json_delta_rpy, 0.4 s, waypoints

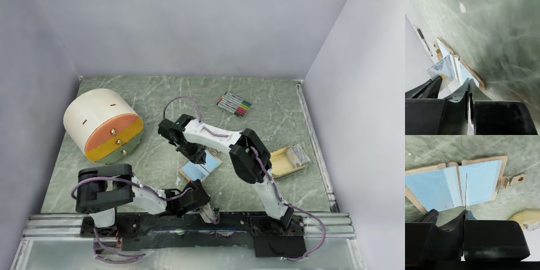R 241 -28 57, 14 -24 -96, 69 -67 27, 1. L 163 -17 18, 57 -53 -62, -46 42 -78, 0. Camera -180 10 948, 52 -4 -85, -1 -100 4

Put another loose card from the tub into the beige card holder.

{"right": {"position": {"x": 0.2, "y": 2.1, "z": 1.8}, "rotation": {"roll": 0.5, "pitch": -0.4, "yaw": 0.8}, "grip": 0.00}, "left": {"position": {"x": -2.2, "y": 7.4, "z": -8.2}, "rotation": {"roll": 2.2, "pitch": 1.0, "yaw": 0.5}}}
